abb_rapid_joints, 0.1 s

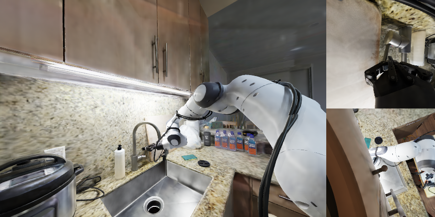R joints -37 50 20 -88 96 132 -138, 804 -150 276, 78 57 -25, -59 81 1, 0. Camera 111 324 587, 70 -71 1, -71 -70 -2
MoveAbsJ [-37.4,49.7,20.0,-88.0,95.7,132.3,-138.2], vmax, fine, tool0;
g_MoveTo 0.1;

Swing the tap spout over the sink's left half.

MoveAbsJ [-41.2,43.8,20.2,-96.7,96.8,129.6,-140.7], vmax, fine, tool0;
g_MoveTo 0.4;
